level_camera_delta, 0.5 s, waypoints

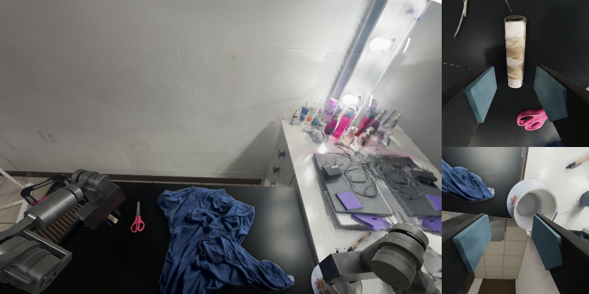R 331 652 142, 0 100 1, 100 0 9, 48. L -429 822 384, 0 100 0, 51 0 86, 44. Base. Camera 821, 1 72 69, 100 -1 0

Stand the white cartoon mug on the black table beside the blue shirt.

R500500500500500500501 L500502499500499500499 B500500500
